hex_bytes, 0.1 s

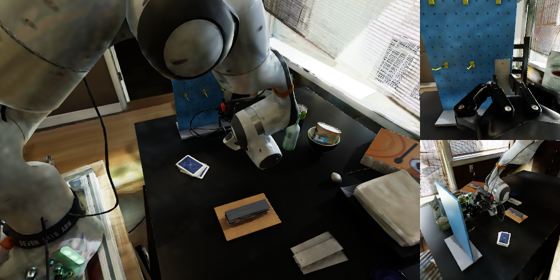R 61 465 772, -28 1 96, 96 0 28, 31. Camera 626, -2 65 76, 100 2 0

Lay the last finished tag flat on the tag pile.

8018027FA800800800C2C
